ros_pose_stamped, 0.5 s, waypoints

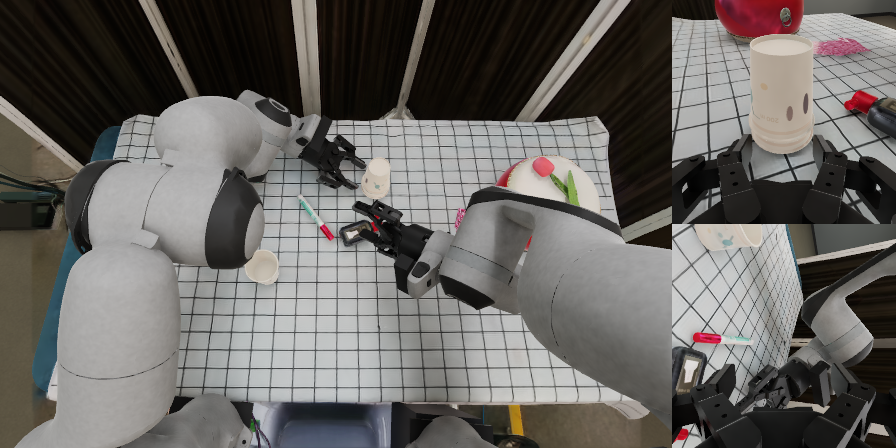R 433 -27 159, 46 82 -34, 27 24 93, 85. L 608 -16 30, -23 -86 -45, -96 26 0, 55. Camera 158 8 853, 35 2 -94, 9 -100 1
right_pose: {position: {x: 0.4326, y: -0.0274, z: 0.1590}, orientation: {x: 0.254, y: 0.779, z: 0.562, w: 0.108}}
right_gripper: {position: 0.0846}
left_pose: {position: {x: 0.6081, y: -0.0155, z: 0.0305}, orientation: {x: 0.517, y: -0.678, z: 0.318, w: 0.415}}
left_gripper: {position: 0.0550}

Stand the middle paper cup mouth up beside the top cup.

right_pose: {position: {x: 0.5047, y: -0.1086, z: 0.1485}, orientation: {x: 0.625, y: 0.500, z: 0.581, w: -0.146}}
right_gripper: {position: 0.0845}
left_pose: {position: {x: 0.6080, y: -0.0154, z: 0.0303}, orientation: {x: 0.518, y: -0.678, z: 0.318, w: 0.415}}
left_gripper: {position: 0.0549}
